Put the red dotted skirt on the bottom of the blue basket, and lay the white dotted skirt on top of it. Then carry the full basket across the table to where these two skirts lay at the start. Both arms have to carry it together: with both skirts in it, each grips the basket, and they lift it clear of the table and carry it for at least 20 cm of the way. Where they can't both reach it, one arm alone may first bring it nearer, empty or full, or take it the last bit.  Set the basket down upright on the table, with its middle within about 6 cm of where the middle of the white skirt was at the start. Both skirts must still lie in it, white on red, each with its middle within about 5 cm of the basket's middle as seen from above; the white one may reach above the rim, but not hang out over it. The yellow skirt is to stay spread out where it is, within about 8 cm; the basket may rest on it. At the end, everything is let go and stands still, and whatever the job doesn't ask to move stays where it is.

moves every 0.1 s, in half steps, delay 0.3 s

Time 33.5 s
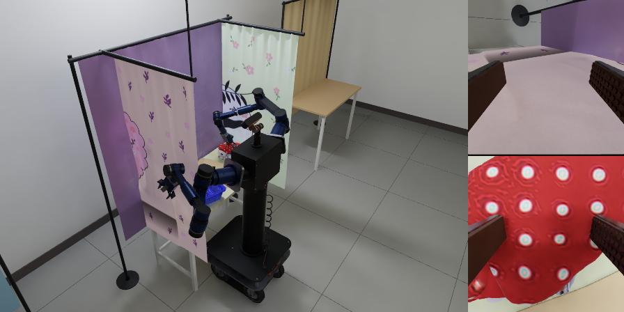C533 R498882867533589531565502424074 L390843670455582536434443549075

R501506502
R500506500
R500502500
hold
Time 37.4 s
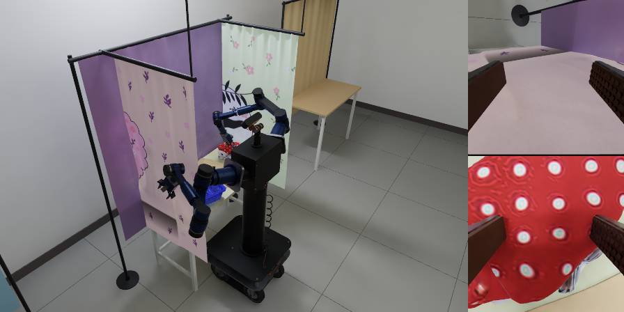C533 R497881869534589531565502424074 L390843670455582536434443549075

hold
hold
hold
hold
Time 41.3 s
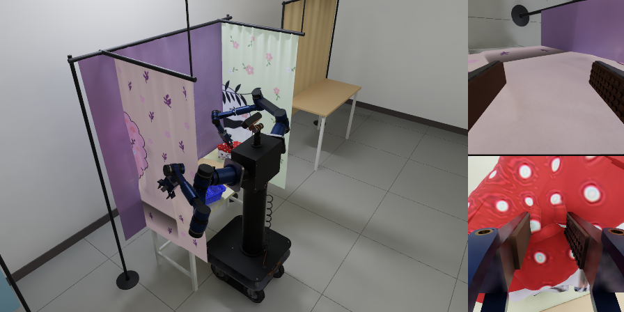C533 R494882873533589532565503424031 L390843670455582536434443549075

R498476497
R494434492
R492426493
R494460499
R497490500500500500480
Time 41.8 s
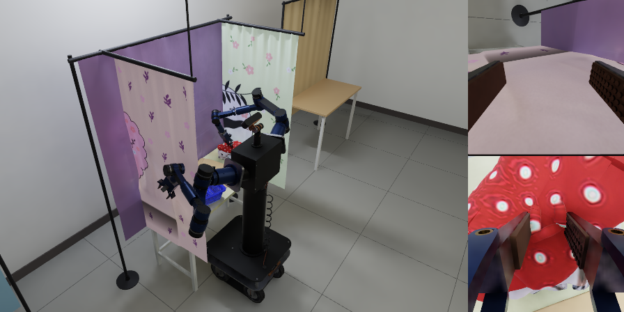C533 R494879872534589532565502424031 L390843670455582536434443549075

hold
hold
hold
hold
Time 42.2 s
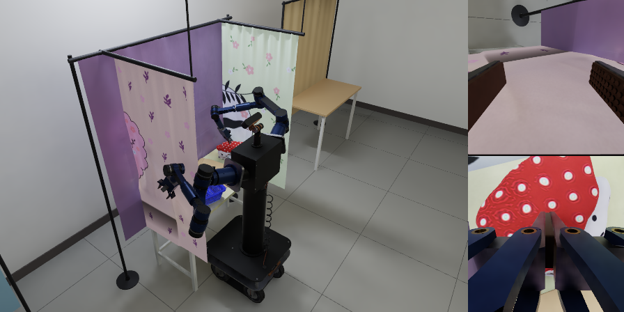C533 R493871871533589532565503424000 L390843670455582536434443549075

hold
hold
hold
hold
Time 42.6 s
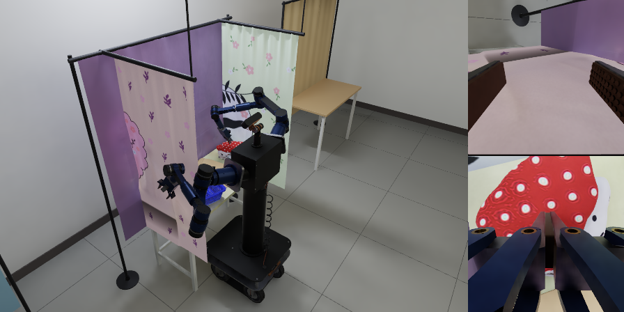C533 R493871871533589532565503424000 L390843670455582536434443549075

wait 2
R500500500500500500540
R500500500500500500540
R500500500500500500540
R500500500500500500540
R500500500500500500534
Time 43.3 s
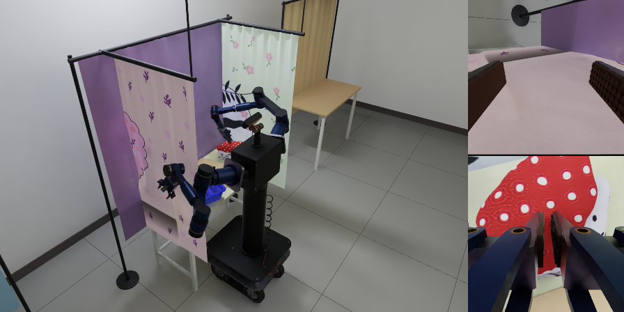C533 R493871871533589532565503424016 L390843670455582536434443549075

R500500500500500500523
R500500500500500500508
hold
hold
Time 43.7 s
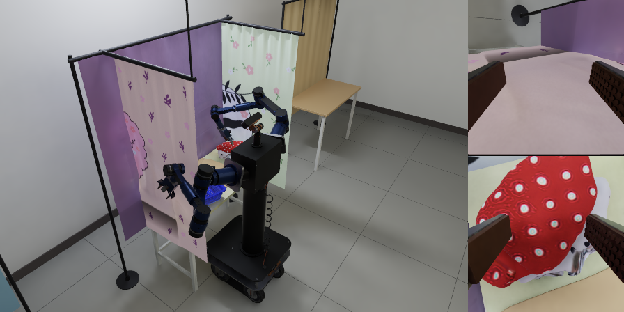C533 R493871871533589532565503424070 L390843670455582536434443549075

hold
hold
hold
hold
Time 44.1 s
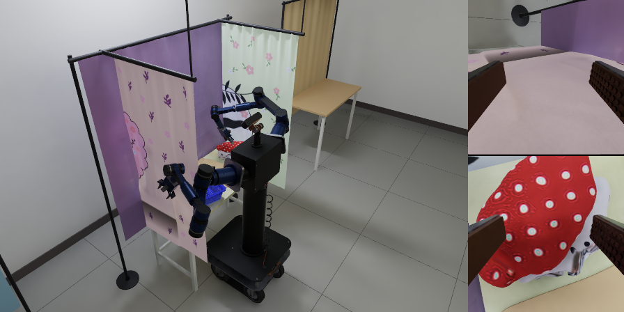C533 R493871871533589532565503424074 L390843670455582536434443549075

hold
hold
R501518514498506504500
R502552542496516508500
R506558546496520508500
R507530525498510504500
R502506506
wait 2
